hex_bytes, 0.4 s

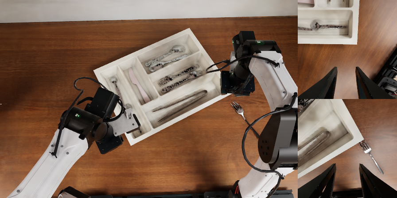R 281 777 333, 0 100 -5, 99 -1 -11, 44. L -105 757 172, 17 98 9, 47 0 -88, 35. Camera 894, 0 93 37, 100 0 0

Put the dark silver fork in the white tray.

6969F98777FD81345F8558008008008008008009DA
